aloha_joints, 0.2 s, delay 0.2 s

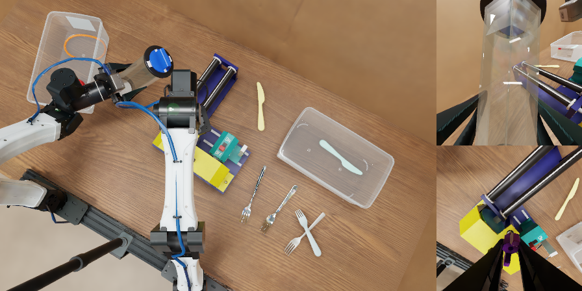R joints 31 125 132 -91 0 -17, 384 -33 192, 7 3 -100, 73 -69 3, 23. L joints 3 90 40 40 35 26, 438 173 190, 82 -54 -20, -58 -76 -29, 65. Camera 271 -180 959, 14 8 -99, 49 -87 0
[0.055, 1.574, 0.694, 0.701, 0.619, 0.457, 0.69, 0.543, 2.187, 2.312, -1.589, 0.006, -0.292, 0.25]

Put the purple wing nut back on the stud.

[0.055, 1.574, 0.694, 0.701, 0.619, 0.457, 0.26, 0.543, 2.165, 2.301, -1.621, 0.005, -0.292, 0.20]
